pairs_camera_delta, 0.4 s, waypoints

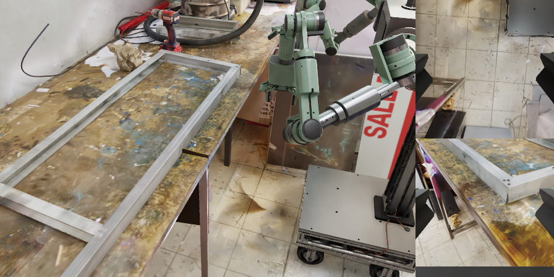R 323 -467 1792, -74 61 -26, -61 -47 64, 75. L 259 -130 1325, 9 59 80, 96 16 -22, 75. Base. Head -20 33. Camera 827, 0 -81 -59

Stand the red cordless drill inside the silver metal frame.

R: position x=+0 y=+0 z=+0 rotation rx=-0.1 ry=+0.1 rz=-0.1 | L: position x=+0 y=+0 z=+0 rotation rx=+0.0 ry=-0.1 rz=+0.0 | base forward=+11 left=+16 turn_left=+1.3
